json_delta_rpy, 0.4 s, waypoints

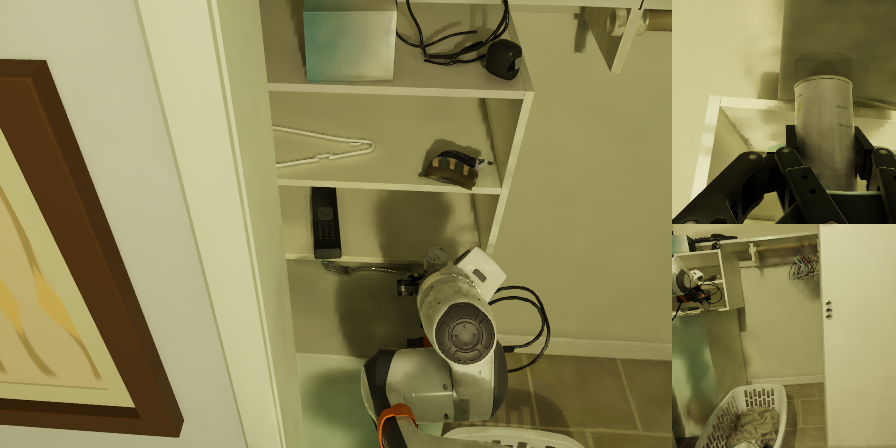R 502 -470 869, 55 -58 -60, 71 71 -5, 42. Camera 116 116 1643, 54 -49 -69, -69 -73 -1

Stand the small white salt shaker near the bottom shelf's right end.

{"arm": {"position": {"x": 41.7, "y": -60.0, "z": 15.4}, "rotation": {"roll": 0.7, "pitch": -2.9, "yaw": -5.2}, "grip": 0.02}}
